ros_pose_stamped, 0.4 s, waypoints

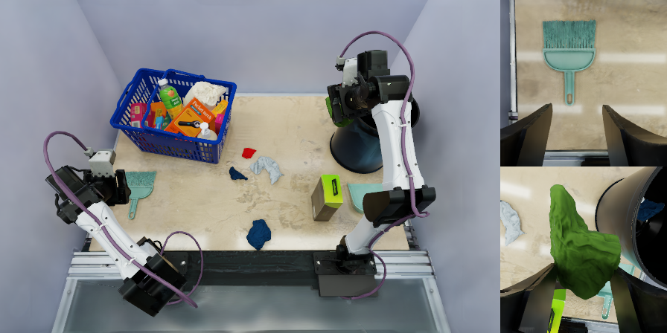R 378 -279 320, 57 7 -82, 24 -97 9, 59. L 187 406 192, 71 1 -71, 1 -100 0, 55. Camera -163 9 978, 48 -1 -88, 0 -100 1
right_pose: {position: {x: 0.3781, y: -0.2787, z: 0.3196}, orientation: {x: 0.945, y: 0.126, z: 0.301, w: 0.006}}
right_gripper: {position: 0.0587}
left_pose: {position: {x: 0.1869, y: 0.4060, z: 0.1920}, orientation: {x: -0.924, y: -0.004, z: -0.383, w: 0.004}}
left_gripper: {position: 0.0547}

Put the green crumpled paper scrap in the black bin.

right_pose: {position: {x: 0.4335, y: -0.4008, z: 0.3356}, orientation: {x: 0.925, y: 0.126, z: 0.357, w: -0.019}}
right_gripper: {position: 0.0565}
left_pose: {position: {x: 0.1870, y: 0.4059, z: 0.1922}, orientation: {x: -0.924, y: -0.004, z: -0.383, w: 0.004}}
left_gripper: {position: 0.0548}
